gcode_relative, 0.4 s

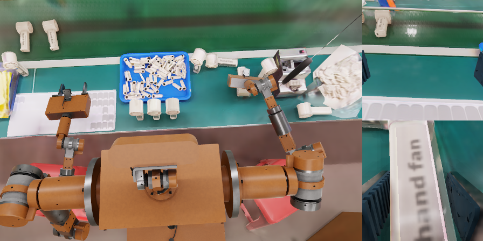R 526 -367 24, 56 -9 -82, -17 -99 0, 41. L 468 392 145, 94 1 -35, 2 -100 3, 88. Camera -49 -39 1253, 29 -2 -96, -5 -100 0

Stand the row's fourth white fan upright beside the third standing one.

T1 G91 G1 X0.0 Y1.1 Z0.1 A0.2 B0.0 C0.3 S27.0
